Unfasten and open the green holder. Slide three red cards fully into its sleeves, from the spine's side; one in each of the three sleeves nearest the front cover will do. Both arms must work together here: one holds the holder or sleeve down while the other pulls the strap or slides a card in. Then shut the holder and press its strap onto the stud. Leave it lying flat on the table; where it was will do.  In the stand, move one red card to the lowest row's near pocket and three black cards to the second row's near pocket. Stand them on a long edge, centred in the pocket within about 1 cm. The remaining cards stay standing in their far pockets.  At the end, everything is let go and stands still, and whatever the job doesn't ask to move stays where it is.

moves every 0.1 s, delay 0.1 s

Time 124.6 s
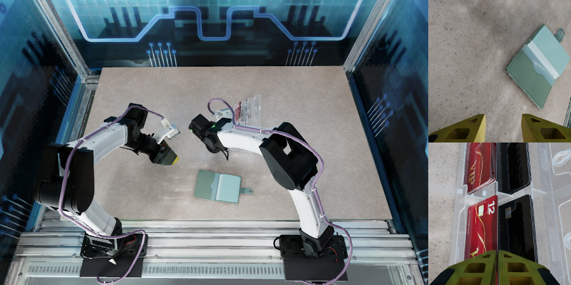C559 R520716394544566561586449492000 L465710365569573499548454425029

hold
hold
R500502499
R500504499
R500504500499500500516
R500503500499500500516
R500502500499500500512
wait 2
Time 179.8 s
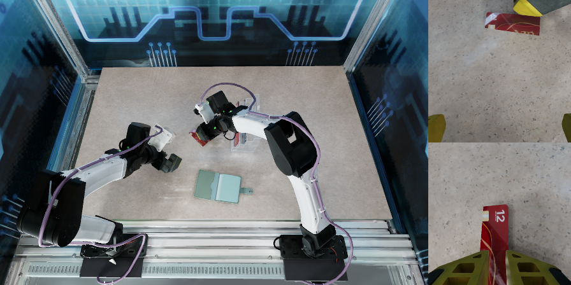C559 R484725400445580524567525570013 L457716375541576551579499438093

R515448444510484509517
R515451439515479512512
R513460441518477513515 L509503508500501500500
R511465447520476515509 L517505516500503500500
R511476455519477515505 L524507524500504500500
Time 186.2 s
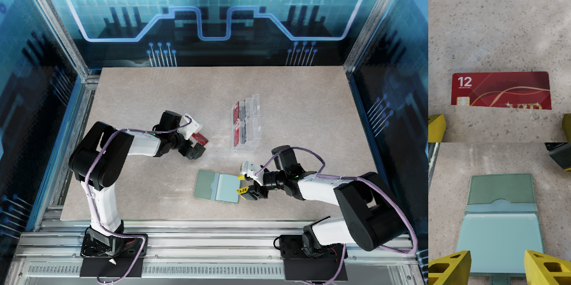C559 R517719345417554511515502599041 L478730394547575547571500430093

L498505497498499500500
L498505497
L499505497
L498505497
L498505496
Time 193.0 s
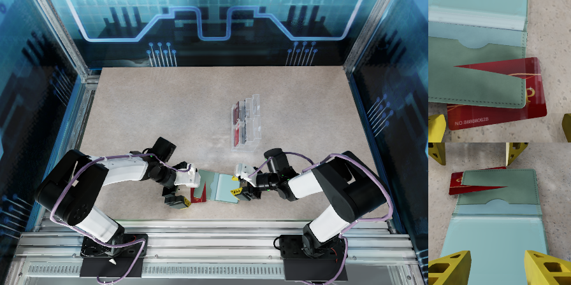C559 R512725347416552511513500599041 L478728343561578492493495400093

L505498505502499496500
L504498505502499496500
L503498504501499497500
L503497503500499497500
L503497504500499497500
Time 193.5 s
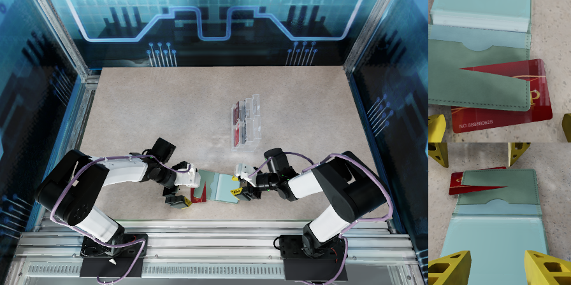C559 R512725347416552511513500599041 L478728343563578494493497400093

L503497504500499497500
L503497503500499497500
L503497503
L502497502
L501498501
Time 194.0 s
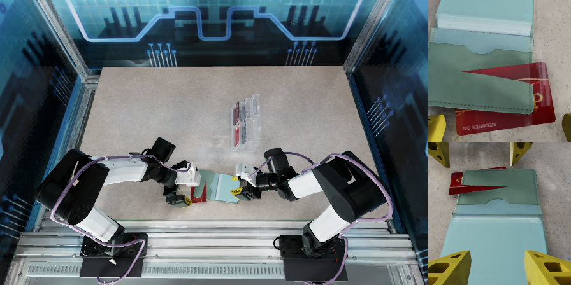C559 R512725347416552511513500599041 L479728344564576494494498400093

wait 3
L500496500
L500492501
L500492499500498500500
L500493498500496500500
L500493497501494500500
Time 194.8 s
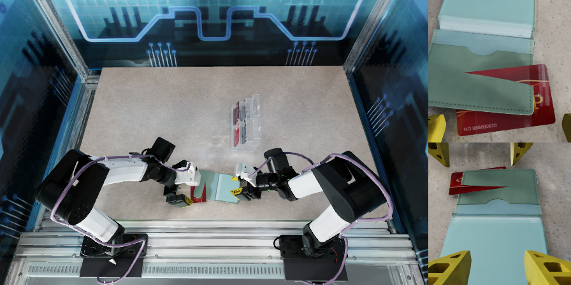C559 R512725347416552511513500599041 L479727344565576494495497400093

L500495496501493501500
L500496497502492501500
L500497500503492501500
L500497503504493502500
L500497506505495502500
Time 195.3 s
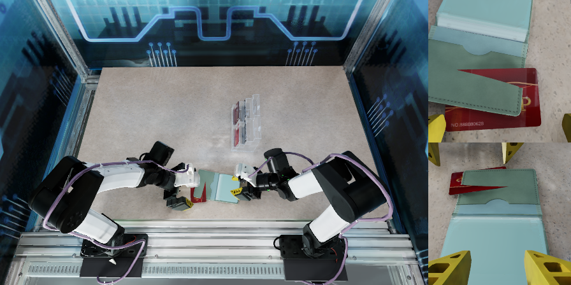C559 R512725347416552511513500599041 L479727342566575496502493400093

L500498507506497502500
L499500506506498502500
L499502505505499502500
L499503505505499502500
L499503504505499502500
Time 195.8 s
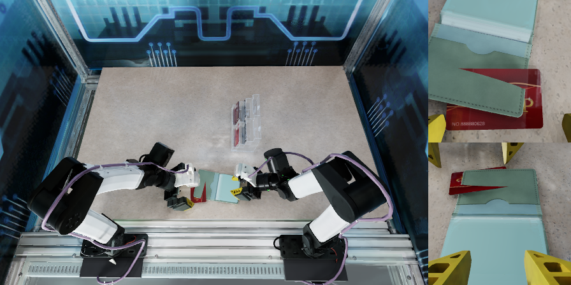C559 R512725347416552511513500599041 L479727342566575499505493400093

L499503503504499502500
L498503503504499503500
L499502504504499503500
L498502503503499503500
L498502503503499503500
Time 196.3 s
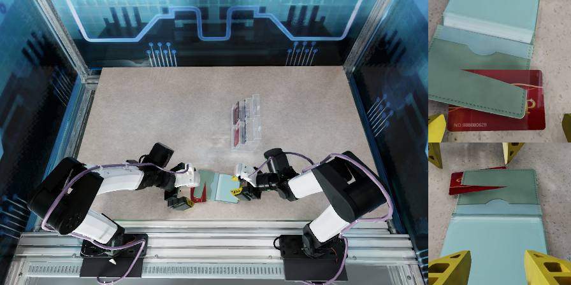C559 R512725347416552511513500599041 L479727342567575500506495400093

L498502503503499502500
L499501502
hold
hold
L500498501
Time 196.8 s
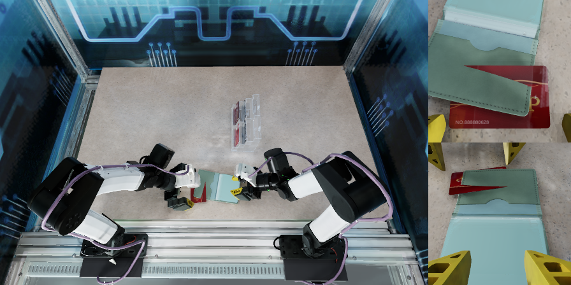C559 R512725347416552511513500599041 L479728343564576502507497400093

L501498501
L501498500
L501498500
hold
hold
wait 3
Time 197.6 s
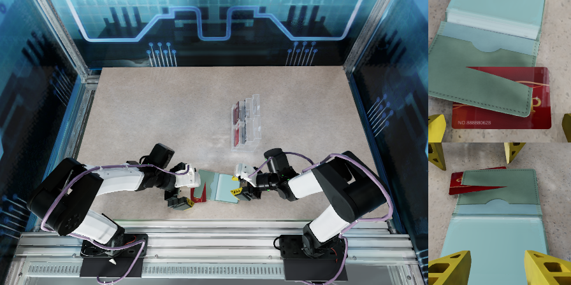C559 R512725347416552511513500599041 L479728343565576503507498400093

L501502500
L501503500
L502505500
L502507500
L501507499
L500507499
L499508499
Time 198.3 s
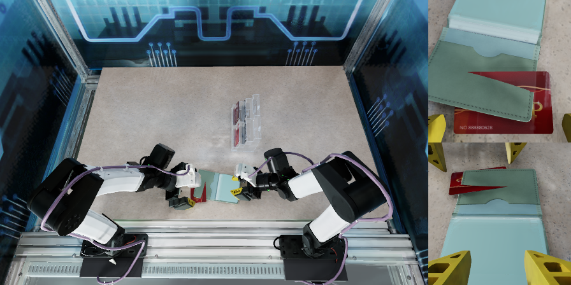C559 R512725347416552511513500599041 L480728343566575504506500400093

L499508498497500502500
L498508498497500502500
L499506499
L499503500
hold
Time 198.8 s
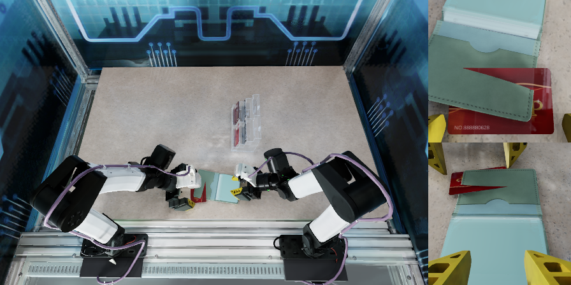C559 R512725347416552511513500599041 L479729343565576503506498400093

hold
L500501500500500500495
L500501500500500500495
L499501500499500501495
L499500499499500501495
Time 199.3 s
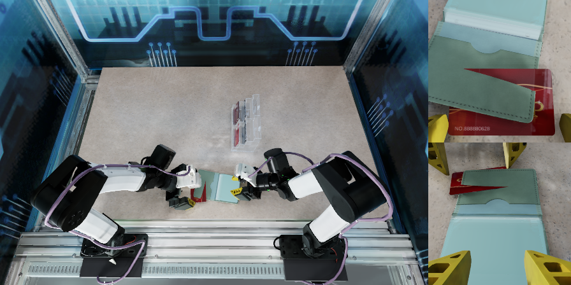C559 R512725347416552511513500599041 L480729343565576503506498400088

L499500499499500501495
L499500498499500501495
L499500499499500501495
L499500499499500501495
L499500499500500501508
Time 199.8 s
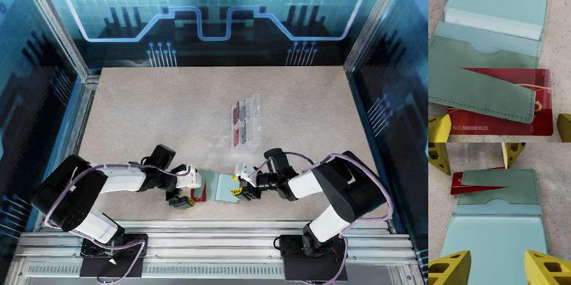C559 R512725347416552511513500599041 L480730343565576503506498400084

hold
hold
hold
L500494500
L500489500
L500483500
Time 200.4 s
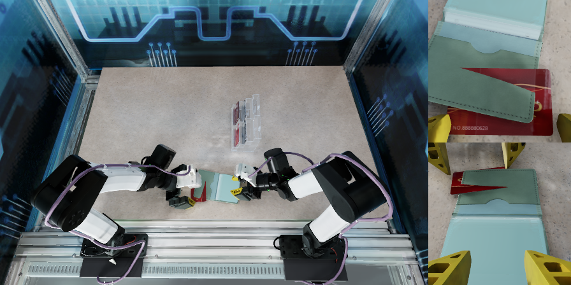C559 R512725347416552511513500599041 L479729343565576502507498400084

L501478501
L503475504502500498500
L505473505503501497500
L505479505503501497500
L504485504503501497500
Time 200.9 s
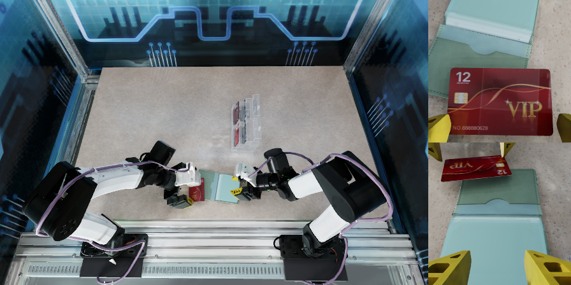C559 R512725347416552511513500599041 L478724342562578500507495400084

L504489504504500496500
L505489506504500496500
L506489507505501495500
L505489506505501496500
L505490506505501496500
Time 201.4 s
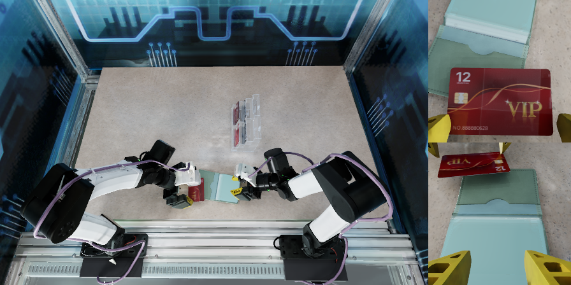C559 R512725347416552511513500599041 L478724342562578500507494400084

L505491505504501496500
L505495504503500497500
L504497503502501498500
L503497503
L502498502
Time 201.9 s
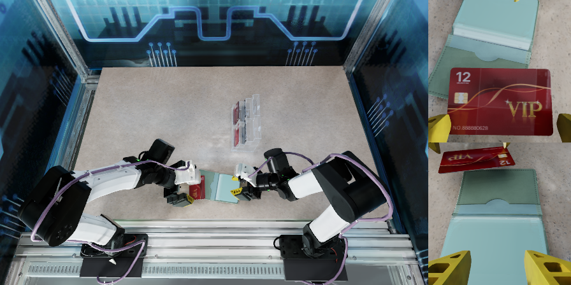C559 R512725347416552511513500599041 L479722343564577502507497400085

L502498501
L502499500
hold
hold
hold
hold
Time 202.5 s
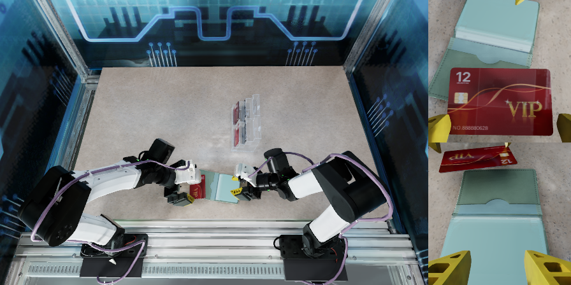C559 R512725347416552511513500599041 L479721343564577503507498400085

R500502500 L503500503499503501500
R500503500 L506500506499505503500
R500503500 L507501507498507504500
R500503500 L505507502496508507500
R500503500 L501511497494508508500
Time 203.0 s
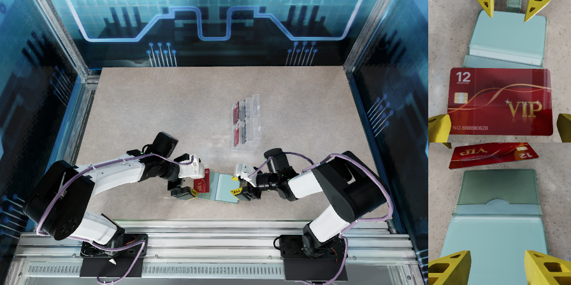C559 R512725347416552511513500599041 L483718348565576503502502400085

R500503500 L500512494493508509500
R500503500 L498512492493507508500
R500503500 L498511492493507508500
R500503500 L497511492493506508500
R501503500 L498511492493506508500
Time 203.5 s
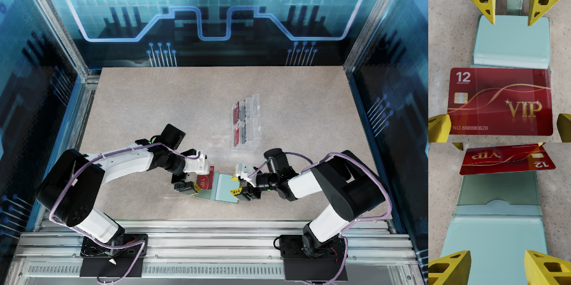C559 R511725347415552511513500599041 L486718351562578497493502400085

R501503500 L496512490493504507500
R501503500 L494513488493503507500
R501503500 L492513487493502506500
R501503500 L493512489494501506500
R502503500 L493512490494500505500
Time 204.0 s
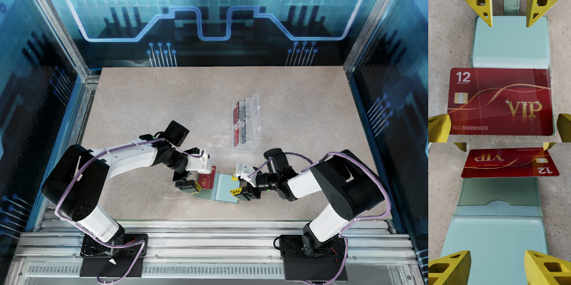C559 R511725347415551511513500599041 L487718351560580494489501401085

R502503500 L493511490494500505500
R502503500 L494510492495500504500
R501503500 L495507494496500503500
R501503500 L497504496
R502503500 L498502498
